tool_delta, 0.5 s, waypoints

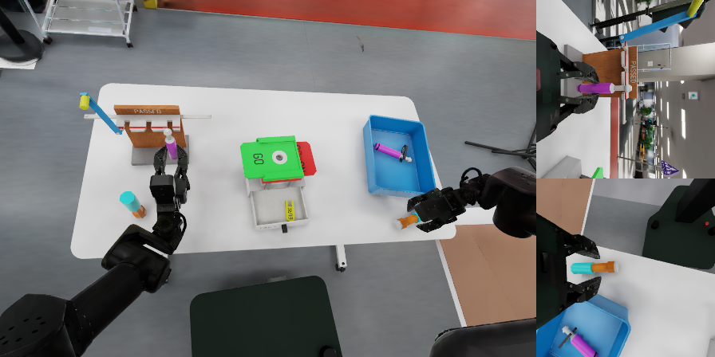R 599 796 247, 0 100 -1, -36 1 93, 47. L -153 731 393, -12 18 98, 99 1 12, 24. Camera 850, 15 91 40, 99 -16 0

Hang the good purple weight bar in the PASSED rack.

R500500525500500500501 L503502528500501500476
